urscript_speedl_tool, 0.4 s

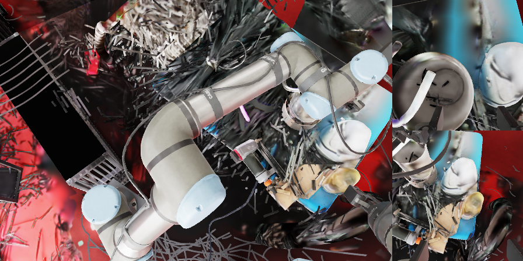R 417 778 81, 24 87 42, 86 1 -52, 87. L 443 936 411, 20 96 17, 64 0 -77, 63. Camera 1697, 0 95 31, 100 0 0

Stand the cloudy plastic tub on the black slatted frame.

speedl(in_tool([0.000, 0.000, 0.000, 0.00, 0.00, 0.00]), a=5) # right
rq_move(1) # right
speedl(in_tool([0.005, 0.013, 0.054, -0.04, 0.00, 0.20]), a=5) # left
rq_move(74) # left
